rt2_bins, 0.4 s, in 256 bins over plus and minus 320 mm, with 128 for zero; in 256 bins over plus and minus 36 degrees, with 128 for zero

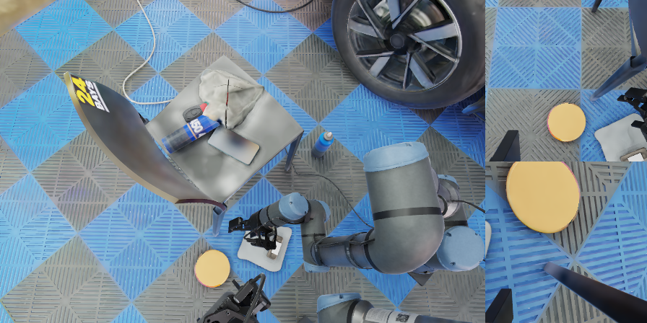R 463 160 271, 23 53 -82, 70 50 52, 87. L 370 299 756, 49 3 -87, 3 -100 -2, 88. Camera 400 207 1383, 22 -21 -95, -70 -72 0

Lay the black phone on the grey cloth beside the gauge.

0 127 119 151 126 143 74 1 128 128 128 128 128 128 0
